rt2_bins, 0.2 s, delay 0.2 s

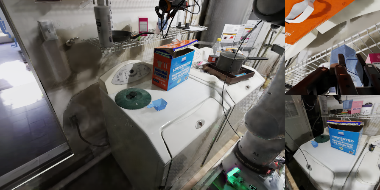R 713 -139 440, 44 -33 -83, 58 81 -2, 21. Camera 5 549 555, 66 -49 -58, -59 -81 2

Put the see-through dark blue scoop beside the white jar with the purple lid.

0 134 126 128 129 128 131 255
